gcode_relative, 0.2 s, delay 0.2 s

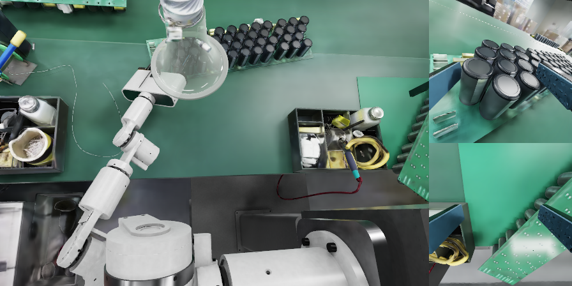R 414 -420 164, 2 -1 -100, -2 -100 1, 94. L 561 360 69, 87 -41 -27, -29 -87 39, 94. Camera 94 369 809, 25 -16 -96, -5 -99 15

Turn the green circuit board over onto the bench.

T2 G91 G1 X-4.4 Y2.2 Z-3.1 A1.6 B-0.6 C-3.0 S94.0
